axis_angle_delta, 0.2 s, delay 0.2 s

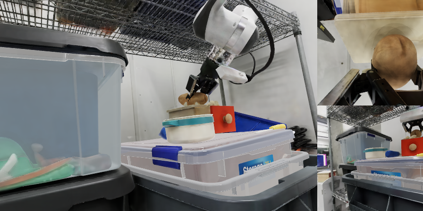R 850 -142 399, 74 14 -66, -14 99 5, 50. Camera 267 334 291, 87 -47 13, -46 -88 -9

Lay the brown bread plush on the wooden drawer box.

position: 0.4 -0.5 -0.1; rotation: -0.91 -0.19 -0.37 3.2; gripper: 1.0
